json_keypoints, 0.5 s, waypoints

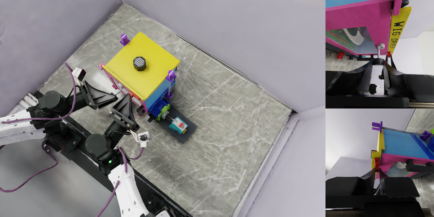R 283 56 280, 100 1 0, 1 -16 -99, 13. L 262 130 243, 89 -46 -6, 0 -14 99, 34. Camera 201 -149 883, 20 15 -97, 58 -81 0
{"right": {"points": [163.0, 55.2, 279.9, 282.9, 58.8, 296.6, 283.1, 53.5, 264.3]}, "left": {"points": [155.2, 185.0, 250.5, 261.4, 126.1, 269.9, 261.7, 133.5, 216.7]}}

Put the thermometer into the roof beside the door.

{"right": {"points": [162.5, 51.7, 272.5, 282.5, 58.0, 281.2, 282.6, 47.2, 264.3]}, "left": {"points": [159.7, 185.7, 256.8, 267.5, 131.3, 271.2, 268.1, 136.8, 231.4]}}
